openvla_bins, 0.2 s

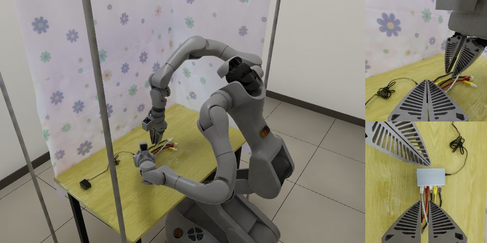R -151 117 1845, -12 76 64, -75 -49 45, 15. L -215 157 1777, -21 -20 96, 97 -13 18, 0. Camera 1241, 0 -83 -56

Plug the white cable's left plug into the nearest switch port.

done
